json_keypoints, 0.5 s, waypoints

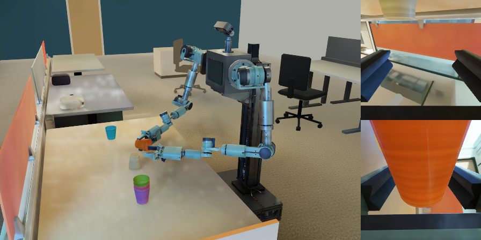R 618 14 91, 77 64 -5, 8 -2 100, 62. L 622 200 131, 90 -44 2, 44 90 -1, 74. Base. Head 0 51. Camera 977 1739 884, -32 -88 -34, -94 34 0
{"right": {"points": [525.6, -63.1, 97.0, 614.2, 14.5, 49.9, 620.9, 12.9, 131.9]}, "left": {"points": [514.4, 253.0, 128.6, 642.8, 242.3, 130.7, 601.5, 158.0, 131.2]}, "base": [0.0, 0.0, 0.000], "head": [0.000, 0.890]}

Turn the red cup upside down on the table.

{"right": {"points": [525.8, -62.4, 96.4, 635.2, -6.8, 66.7, 600.7, 35.9, 122.8]}, "left": {"points": [514.4, 252.8, 128.8, 643.1, 242.9, 130.9, 601.1, 157.2, 131.4]}}
